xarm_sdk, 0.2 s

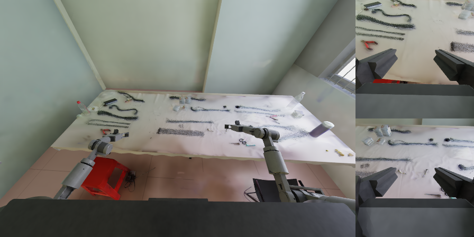R 741 -448 252, 73 0 -68, 0 -100 0, 74. L 686 481 203, 73 1 -68, 2 -100 1, 74. Base. Camera 108 -2 999, 69 1 -72, 1 -100 0
right.set_servo_cartesian([740.8, -448.4, 252.3, -179.9, -47.0, 0.0])
right.set_gripper_position(850)
left.set_servo_cartesian([685.9, 480.5, 202.8, 179.3, -46.8, 1.9])
left.set_gripper_position(850)
base.move(0.0, 0.0, 0.0)

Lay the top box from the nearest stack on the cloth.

right.set_servo_cartesian([740.8, -448.4, 252.3, -179.9, -47.0, -0.1])
left.set_servo_cartesian([685.9, 480.5, 202.9, 179.2, -46.9, 1.8])
base.move(9.6, 2.7, 0.2)
